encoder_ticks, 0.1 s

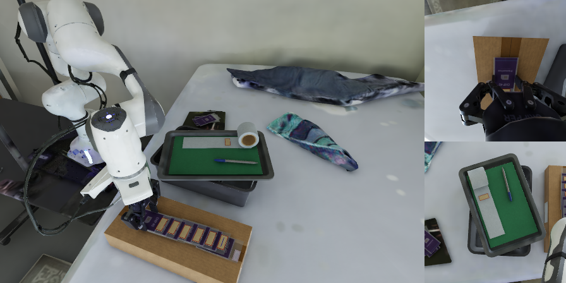R joints -12 13 -25 -115 11 131 -42, 506 -346 94, 7 0 -100, 3 100 0, 56. Camera 805 -671 714, -25 73 -64, 95 32 0
1915,2198,1767,745,2175,3534,1569,56

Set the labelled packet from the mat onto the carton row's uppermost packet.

1913,2197,1769,745,2174,3533,1569,69
